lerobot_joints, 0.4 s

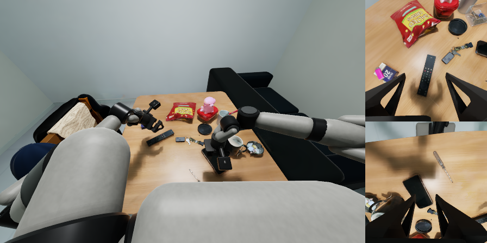R joints -41 57 -63 -126 -36 -33 -84, 313 -83 127, -16 -2 -99, -2 100 -2, 43. L joints -3 54 -4 -129 27 59 -30, 520 206 141, 45 -41 -79, -67 -74 0, 90. Torso joints 629. Base. Camera 67 60 615, 70 0 -71, -1 -100 -1
{"right_j1.pos": -41.0, "right_j2.pos": 56.7, "right_j3.pos": -62.8, "right_j4.pos": -126.4, "right_j5.pos": -36.2, "right_j6.pos": -33.0, "right_j7.pos": -83.5, "right_grip.pos": 48, "left_j1.pos": -2.5, "left_j2.pos": 54.2, "left_j3.pos": -4.2, "left_j4.pos": -129.5, "left_j5.pos": 27.4, "left_j6.pos": 59.3, "left_j7.pos": -30.4, "left_grip.pos": 100, "t1.pos": 629.4, "forward.pos": 0.0, "left.pos": 0.0, "turn_left.pos": 0.0}

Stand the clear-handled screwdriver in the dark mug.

{"right_j1.pos": -40.8, "right_j2.pos": 52.1, "right_j3.pos": -71.9, "right_j4.pos": -131.1, "right_j5.pos": -51.5, "right_j6.pos": -44.4, "right_j7.pos": -82.0, "right_grip.pos": 42, "left_j1.pos": -2.5, "left_j2.pos": 54.3, "left_j3.pos": -4.2, "left_j4.pos": -129.5, "left_j5.pos": 27.5, "left_j6.pos": 59.3, "left_j7.pos": -30.4, "left_grip.pos": 100, "t1.pos": 629.4, "forward.pos": 0.0, "left.pos": 0.0, "turn_left.pos": 0.0}
